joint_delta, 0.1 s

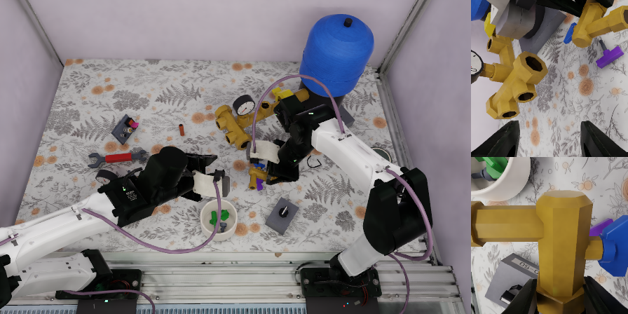R joints 26 91 72 -66 -20 -57, 244 -124 137, -8 35 -93, 99 -10 -12, 26. L joints -53 65 43 -8 -5 56, 233 23 209, 59 -63 -50, -67 -4 -74, 43. Camera -161 4 956, 49 -4 -87, -1 -100 4

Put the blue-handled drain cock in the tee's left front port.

R532518546520483541474 L428461457548387593501
